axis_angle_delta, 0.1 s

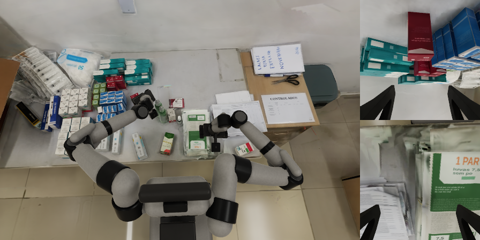R 314 -179 146, 1 1 -100, 1 100 1, 89. L 528 201 175, 52 45 -73, -61 79 5, 61. Camera -41 -17 1161, 40 0 -91, -2 -100 -1

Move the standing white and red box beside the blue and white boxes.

left position: -1.9 -1.7 2.5; rotation: -0.29 0.24 0.92 9.9; gripper: 6.7
